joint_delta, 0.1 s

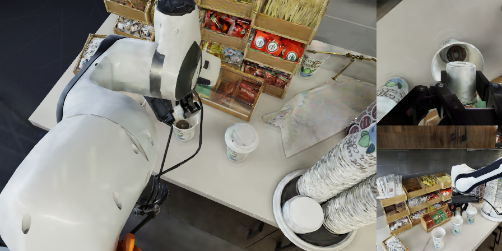R joints -3 3 16 -116 -2 120 46, 554 124 166, 0 -2 -100, 53 85 -1, 41. Camera 196 -82 848, 41 22 -88, 46 -89 0

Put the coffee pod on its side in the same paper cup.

R497510500516509490482460
